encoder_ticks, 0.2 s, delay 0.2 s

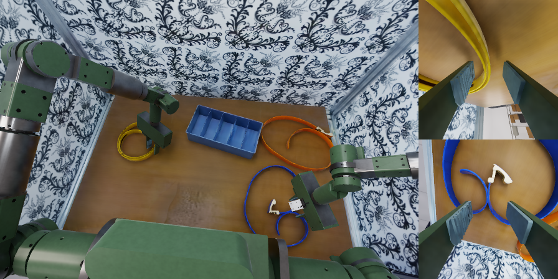R joints 47 64 -46 -136 113 49 -25, 186 -325 123, -4 -2 -100, 95 31 -4, 50. L joints 157 -97 -111 -84 -153 57 -5, 386 248 41, -33 21 -92, -56 -83 1, 42. Camera 65 -34 829, 44 4 -90, 10 -99 0
2584,2779,1519,495,3333,2609,1769,50,3832,943,783,1088,305,2696,1994,42

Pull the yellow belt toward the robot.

2579,2787,1519,493,3333,2607,1777,50,3857,964,767,1071,356,2677,1956,40
